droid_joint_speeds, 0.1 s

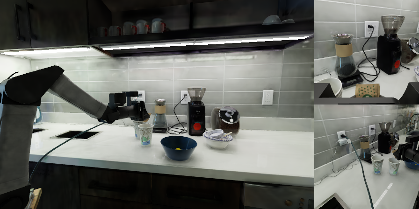R joints 25 100 62 38 4 0, 491 221 171, 93 37 0, 37 -93 1, 41. Camera 176 -414 315, 52 85 -11, 85 -53 -1

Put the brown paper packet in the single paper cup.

[0.01, 0.01, 0.00, 0.02, 0.00, 0.00, 0.51]
